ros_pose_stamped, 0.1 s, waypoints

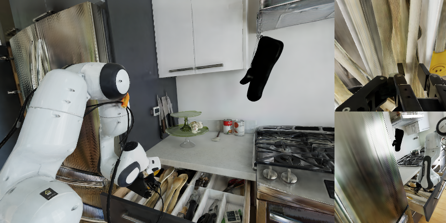R 522 53 -97, 44 2 -90, 15 98 10, 23. Camera -137 -413 454, 87 46 -17, 45 -89 -9
pose: {position: {x: 0.5217, y: 0.0528, z: -0.0966}, orientation: {x: 0.082, y: 0.970, z: 0.031, w: 0.225}}
gripper: {position: 0.0228}

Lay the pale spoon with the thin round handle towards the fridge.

pose: {position: {x: 0.5256, y: 0.0542, z: -0.1022}, orientation: {x: 0.082, y: 0.970, z: 0.032, w: 0.227}}
gripper: {position: 0.0234}
